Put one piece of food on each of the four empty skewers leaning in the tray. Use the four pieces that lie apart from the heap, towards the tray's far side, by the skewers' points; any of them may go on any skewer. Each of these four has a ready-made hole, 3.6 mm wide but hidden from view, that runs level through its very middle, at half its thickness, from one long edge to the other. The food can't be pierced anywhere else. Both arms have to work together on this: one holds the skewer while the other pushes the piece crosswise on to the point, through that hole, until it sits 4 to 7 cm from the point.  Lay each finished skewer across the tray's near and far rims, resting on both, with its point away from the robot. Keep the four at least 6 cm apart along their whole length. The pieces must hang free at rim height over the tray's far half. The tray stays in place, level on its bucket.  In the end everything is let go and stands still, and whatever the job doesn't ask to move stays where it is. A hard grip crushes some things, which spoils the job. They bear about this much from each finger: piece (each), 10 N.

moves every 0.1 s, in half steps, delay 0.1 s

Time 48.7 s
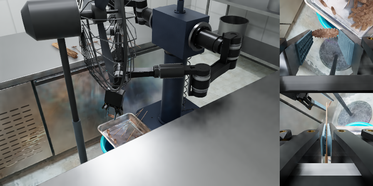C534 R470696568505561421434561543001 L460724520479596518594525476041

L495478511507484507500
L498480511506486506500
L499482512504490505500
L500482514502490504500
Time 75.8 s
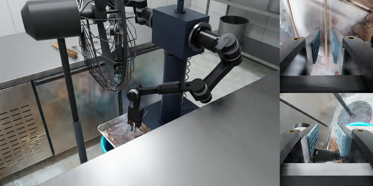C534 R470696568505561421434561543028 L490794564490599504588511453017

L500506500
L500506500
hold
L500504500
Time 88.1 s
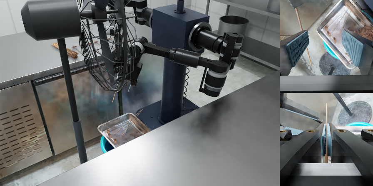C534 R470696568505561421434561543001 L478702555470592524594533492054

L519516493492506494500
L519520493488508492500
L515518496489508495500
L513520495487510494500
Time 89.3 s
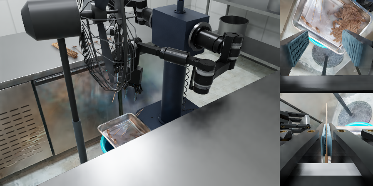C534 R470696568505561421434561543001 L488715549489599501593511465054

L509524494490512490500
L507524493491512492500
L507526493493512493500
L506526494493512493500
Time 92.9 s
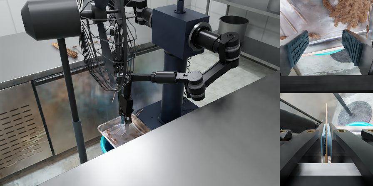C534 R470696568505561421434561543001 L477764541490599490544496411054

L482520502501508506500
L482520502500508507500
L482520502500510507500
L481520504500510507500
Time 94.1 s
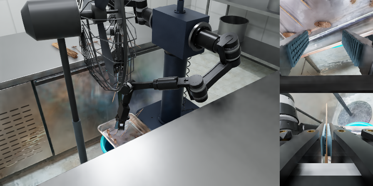C534 R470696568505561421434561543001 L464777543472596492525499403054

L489510502499504504500
L493510503499502504500
L489514502498504506500
L489516502499506504500
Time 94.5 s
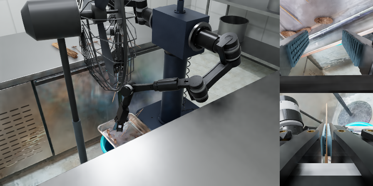C534 R470696568505561421434561543001 L461780543467594492521499402054

L490514500498504503500
L492514502
L495514504499502502500
L496512502
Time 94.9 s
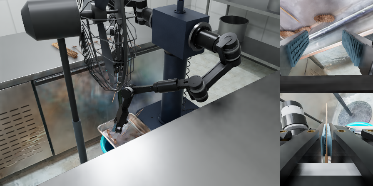C534 R470696568505561421434561543001 L459783543465593492519499402054

L496510499501502503500
L496510502
L497510501
L497506501499502502500
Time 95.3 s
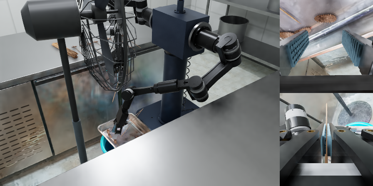C534 R470696568505561421434561543001 L458785544463593492518499402054

L499506502
L500508500
L500506500
L500506500
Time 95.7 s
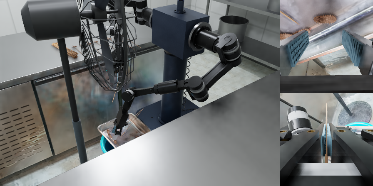C534 R470696568505561421434561543001 L458787544463592492517499402054

L500506500
L500504500
L500504500
L499504502
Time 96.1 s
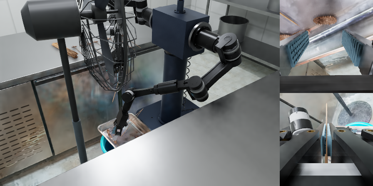C534 R470696568505561421434561543001 L458788544463592492517499402054

L500504500
L500506500
L500506500
L500504500
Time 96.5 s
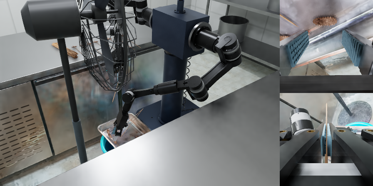C534 R470696568505561421434561543001 L458789544463592492517499402054

L500504500
L499504502
L500504500
L500504500
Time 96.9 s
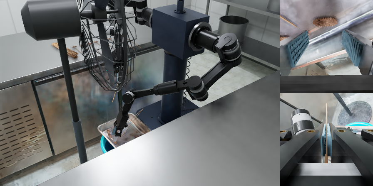C534 R470696568505561421434561543001 L458790544463592492517499402054

hold
hold
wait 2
L500504500
L500510500
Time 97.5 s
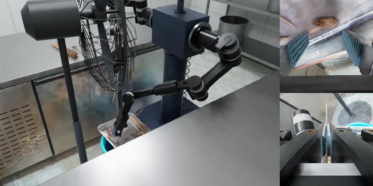C534 R470696568505561421434561543001 L458790544463592492517499402054

L500512500
L500510500
L502508501
L501508503
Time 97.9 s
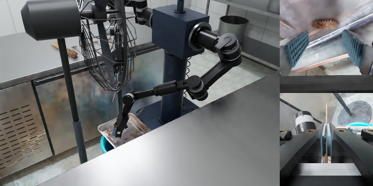C534 R470696568505561421434561543001 L458792544463592492517499402054

L500508500
L500508500
L500506500
L499506502
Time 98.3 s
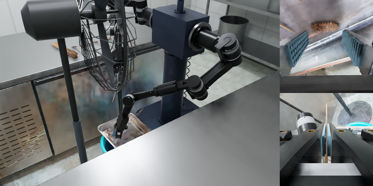C534 R470696568505561421434561543001 L458794543463592492517498402054

L499504502
L502504501
L502504501
L500504500
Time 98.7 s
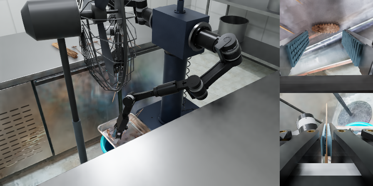C534 R470696568505561421434561543001 L458795544463592492517499402054

L500506500
L500506500
L500504500
L500504500
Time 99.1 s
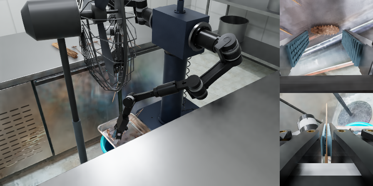C534 R470696568505561421434561543001 L458796543463592492517498402054

L500504500
L500504500
L499504502
hold
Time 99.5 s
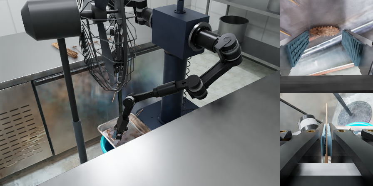C534 R470696568505561421434561543001 L458797543463592492517498402054

hold
hold
hold
L500500500500502500492
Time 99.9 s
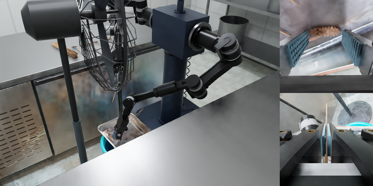C534 R470696568505561421434561543001 L458797544463592492517498402054

L500500500500502500492
L501500498500500500493
hold
hold
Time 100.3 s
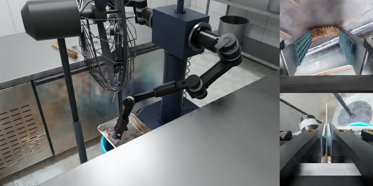C534 R470696568505561421434561543001 L458797544463592492516498401045

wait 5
L500490500
L502480501
L500476500
L498476499
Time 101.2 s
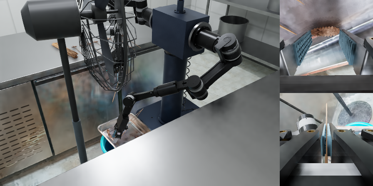C534 R470696568505561421434561543001 L458795545462592493516499401045

L499476497
L499476497
L500476500
L500476500
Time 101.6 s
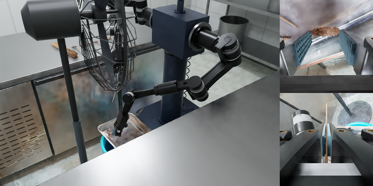C534 R470696568505561421434561543001 L458789544462592493516499401045

L499486497
L498496499
hold
hold
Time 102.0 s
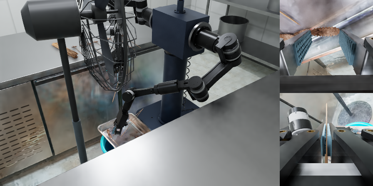C534 R470696568505561421434561543001 L458787544462592493516499401045

L503492495501498498500
L506484492503496495500
L507484486506492494500
L508486481506490494500
L510490478507490493500
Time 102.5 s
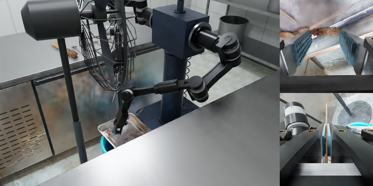C534 R470696568505561421434561543001 L459784542466594494520501402045

L510490478507490493500
L508488477507488493500
L510488478507488493500
L510488478507488493500
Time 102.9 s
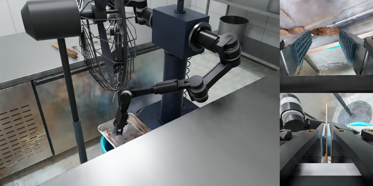C534 R470696568505561421434561543001 L461782538471596497528506404045

L510488478507488493500
L510488478507490493500
L509488480507490493500
L507486478506488492500
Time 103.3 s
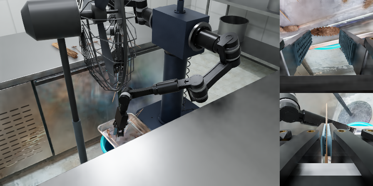C534 R470696568505561421434561543001 L463779534476597500536509407045

L507484478507488490500
L508482481508486491500
L507482483507486493500
L507482483506488492500
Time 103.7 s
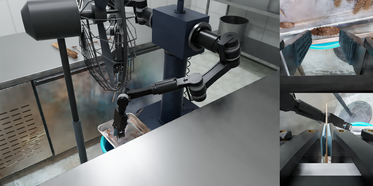C534 R470696568505561421434561543001 L466776528483598503547511412045

L507480483506488492500
L506480485507486493500
L505478486507486493500
L503476488504488493500
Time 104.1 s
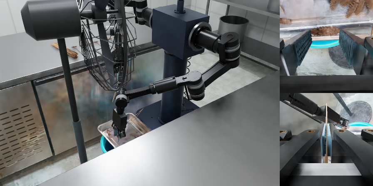C534 R470696568505561421434561543001 L467772525489599507556512418045

L503476488504488493500
L502476489506488494500
L501476491506486494500
L503476492504486493500
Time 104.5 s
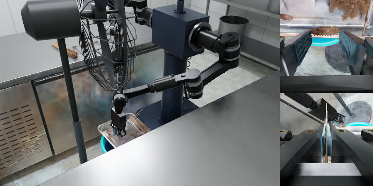C534 R470696568505561421434561543001 L468767522492599510563512423045

L502474494504488493500
L499474494504488493500
L500474493503488495500
L499472497505488496500
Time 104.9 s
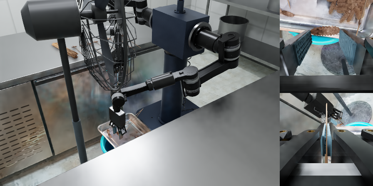C534 R470696568505561421434561543001 L469761521496599513572512431045

L498474496505488496500
L497474498502488497500
L498474499502488497500
L498474499502490497500
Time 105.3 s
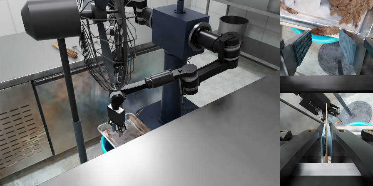C534 R470696568505561421434561543001 L468755520498599515578511439045

L497472498502490497500
L496472499504488498500
L497474501503488499500
L497474501501488498500
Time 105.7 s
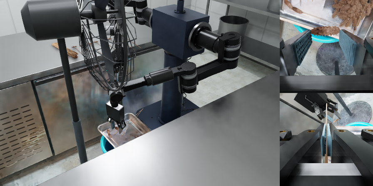C534 R470696568505561421434561543001 L468750520498598517583511446045

L497474498501488498500
L496474499500488500500
L494472501500490500500
L494472501502490501500
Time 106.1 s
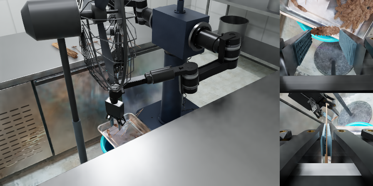C534 R470696568505561421434561543001 L467744520497598518588511454045

L494474501502488501500
L496474499499488502500
L494474501499488502500
L493474500501488503500
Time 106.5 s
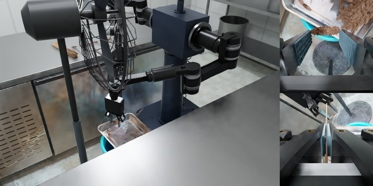C534 R470696568505561421434561543001 L466738521495598518592511463045

L492474502499488504500
L493474503499490504500
L493474500499488504500
L493474500499486504500
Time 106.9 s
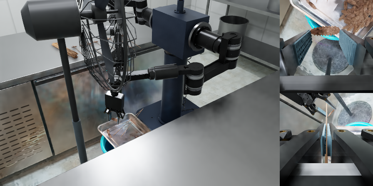C534 R470696568505561421434561543001 L465733521491598517595514471045

L493474503498488506500
L493474503497488508500
L492474502497488508500
L491476499498486506500
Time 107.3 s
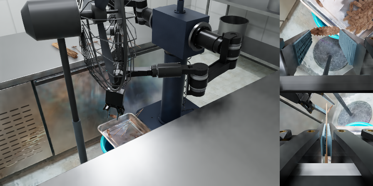C534 R470696568505561421434561543001 L463727522485598514597518481045

L491474499497486508500
L492474502499488509500
L493476503499488509500
L494478506497490508500
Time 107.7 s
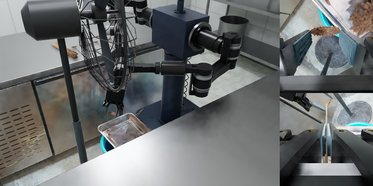C534 R470696568505561421434561543001 L461721522477597511597524491045

L496480509498492506500
L498482511499492504500
L498482511499494504500
L499488509
